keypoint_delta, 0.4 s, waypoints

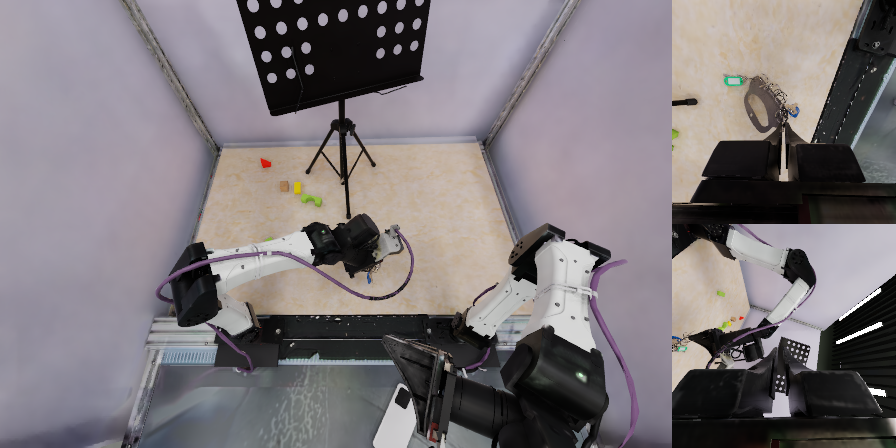R 66 449 36, -93 20 32, -26 -95 -17, 9. L 52 732 266, 54 83 12, 24 -2 -97, 2. Camera 860, -3 87 48, 100 4 0

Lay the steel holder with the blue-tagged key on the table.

R500500500499496499501504501 L493512485493504510494504501
